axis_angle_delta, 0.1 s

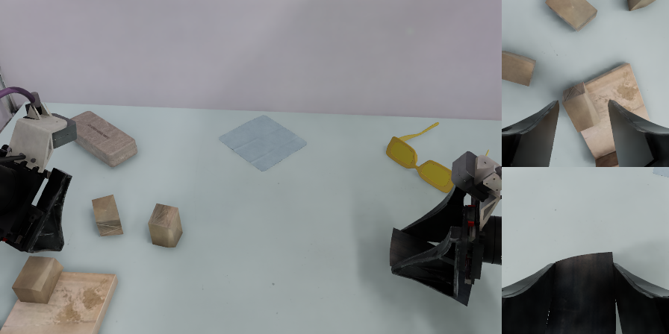R 338 -189 97, 33 91 -26, 94 -35 -1, 61. L 326 298 114, 52 -25 -82, -44 -90 -1, 54. Camera -34 7 565, 75 3 -67, 5 -100 1

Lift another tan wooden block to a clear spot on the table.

right position: 0.0 0.0 0.0; gripper: 4.3
left position: 0.5 -3.4 0.8; rotation: 0.09 0.28 -0.96 16.7; gripper: 6.4
